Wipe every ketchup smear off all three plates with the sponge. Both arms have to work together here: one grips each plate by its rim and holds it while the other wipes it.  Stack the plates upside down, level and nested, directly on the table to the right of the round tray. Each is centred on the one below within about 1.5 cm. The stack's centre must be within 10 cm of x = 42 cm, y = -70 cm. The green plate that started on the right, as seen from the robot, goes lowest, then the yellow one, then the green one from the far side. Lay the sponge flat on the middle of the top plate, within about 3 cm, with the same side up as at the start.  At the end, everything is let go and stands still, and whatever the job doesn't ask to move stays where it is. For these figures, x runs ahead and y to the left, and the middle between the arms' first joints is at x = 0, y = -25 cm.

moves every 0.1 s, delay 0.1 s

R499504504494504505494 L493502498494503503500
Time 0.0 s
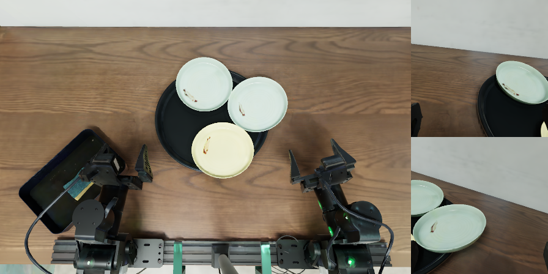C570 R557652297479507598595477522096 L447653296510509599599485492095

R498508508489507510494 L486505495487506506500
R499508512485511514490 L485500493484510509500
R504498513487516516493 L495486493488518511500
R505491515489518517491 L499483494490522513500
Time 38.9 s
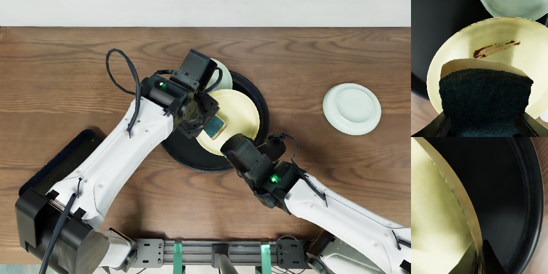C570 R518676301493579561551555434004 L496655315526593525562464570040

R510495513511510494497 L516490510503497499490
R508497507507507496497 L514490509503498499490
R505496504505504498497 L513490509503498499490
R503496503504503499497 L515491508503499500490
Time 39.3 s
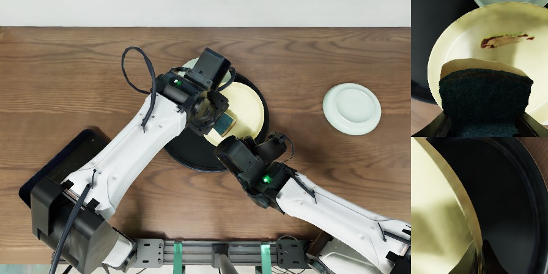C570 R520676305502574568549558435004 L501655316526593526560464571040

R502497502503502499497 L514491507503499500490
R501498502 L513491507503500500490
R500498501 L511491507503500500490
L511491506503500500490
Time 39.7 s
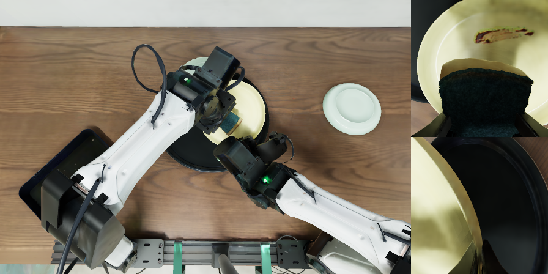C570 R520675305504572570548560436004 L505656318526593526560463571040

L510492505503499500490
L508491504503499499490
L505491505
L504490505503500499490
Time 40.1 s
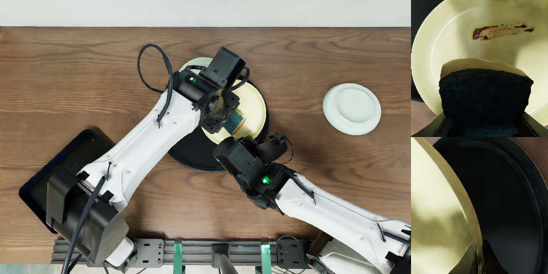C570 R521674306505571570548560436004 L507656318526593526560464571040

L504491505503500500490
L504490505503500500490
L504490505503500500490
L503493503
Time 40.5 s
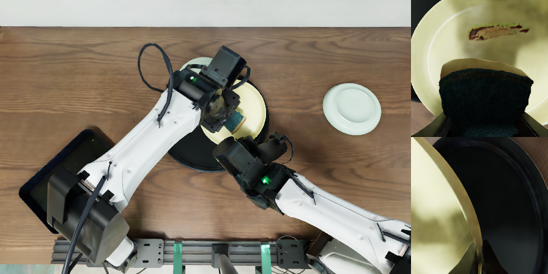C570 R521674306505571570548560436004 L507655319526593527559462571040

L501497501
hold
hold
hold
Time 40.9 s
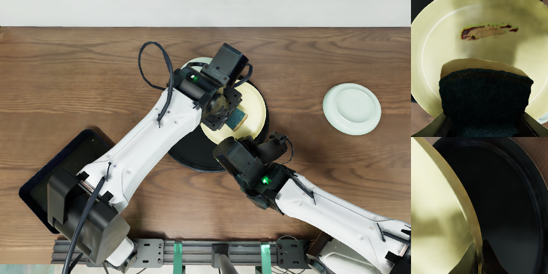C570 R521675306505571570548560436004 L508654319526592529560461570040

hold
L498514502501501499490
L497528504502502499490
L493542503502503500490
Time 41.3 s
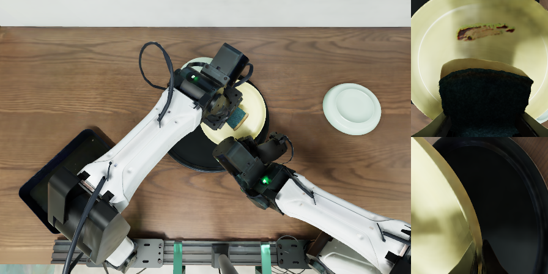C570 R521675306505571570548560436004 L509655321527591531559459569040

L489547499501504502490
L489540498500503502490
L487534497499502502490
L488520506
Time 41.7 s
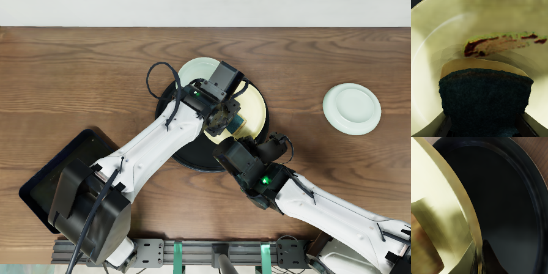C570 R521675306505571570548560436004 L509666321529590533561457567040

L490511513
L493504519
R500498500 L496498523
R500497500 L501495524
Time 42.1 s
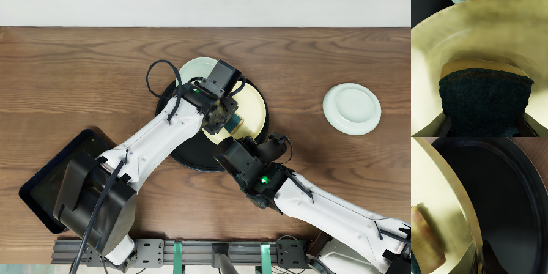C570 R521675306506571570548559435004 L508669324527591531561459567040

R499498500 L505494524
R499498500 L511496517
R499498500 L515496514
R498498499 L518496510
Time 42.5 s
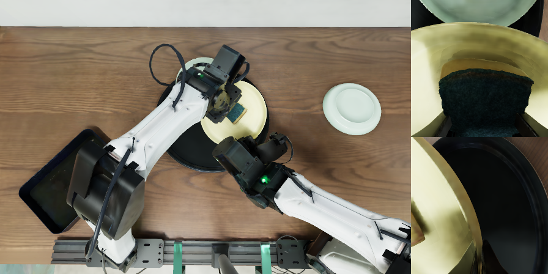C570 R521675306506571570548559435004 L510665330527591531561459568040

R498498499 L521497507
R498498499 L509503501
R498498499 L497508498
R499498500 L486512495
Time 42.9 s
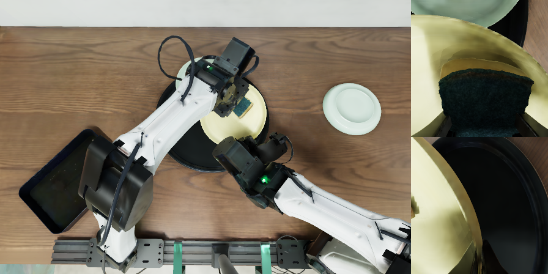C570 R521675306506571570547559435004 L514664333526591533561458567040

L479514492
R500496502 L478513488
R502494504503501500497 L477512485
R503493504504503500497 L479514480
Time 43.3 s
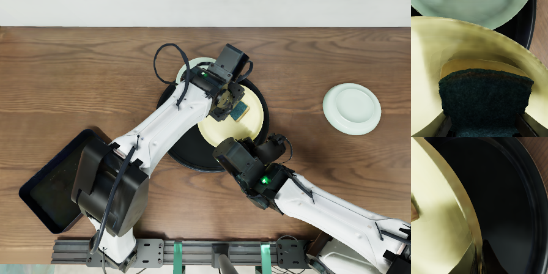C570 R520676304503574567550558435004 L511666331528590533561457566040

R505493505504504500497 L481516476
R506494506504504500497 L485518472496501501490
R505494505503504500497 L489520471496501501490
R504495504503503501497 L493507476496501501490
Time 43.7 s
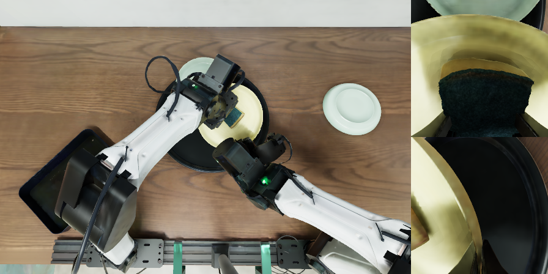C570 R520676304503573568550558436004 L507668326529589534561455566040

R501496503502503502497 L497494482496500501490
L500481486497500501490
R498501500 L504471491
R498505498 L507462497
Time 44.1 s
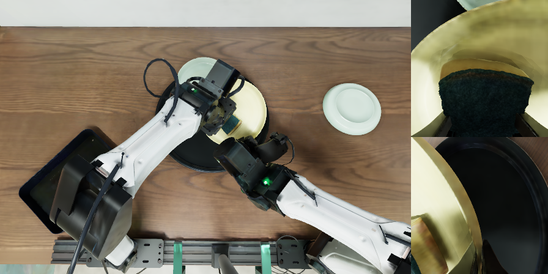C570 R521674306505570571547561437004 L506667322526592530562460567040

R498509497496497498497 L507457500503500497490
R498510496495497498497 L504467501503500497490
R498510496495497498497 L502479501503500497490
R499509497496497498497 L500489499
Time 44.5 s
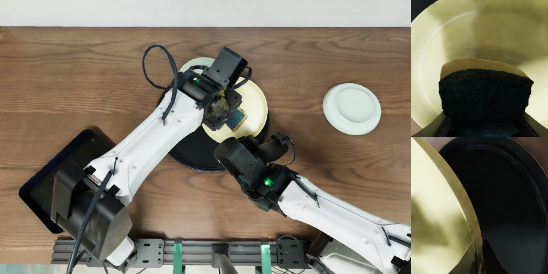C570 R520672306504569572545563437004 L508657321526592530562460567040

R499508498496498497497 L500491499
R500507498497498497497 L500491499
R500504499 L499491499
L500491499
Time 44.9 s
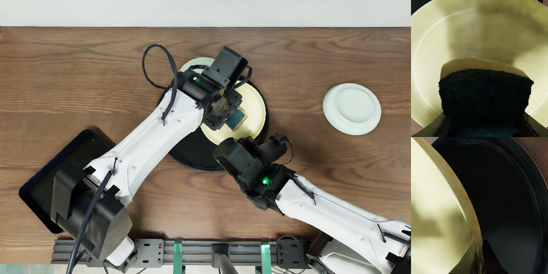C570 R520675305504571570547560436004 L508657321526592530562460567040

L500491499
L500493499
L500495499
hold
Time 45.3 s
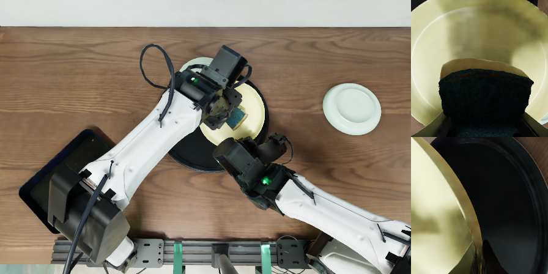C570 R520675305504572570548560436004 L508655321527591531562459567040

hold
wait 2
R511493506499498493497 L487500498
R521486510498495485497 L473498497
R527480514498492480497 L463497494
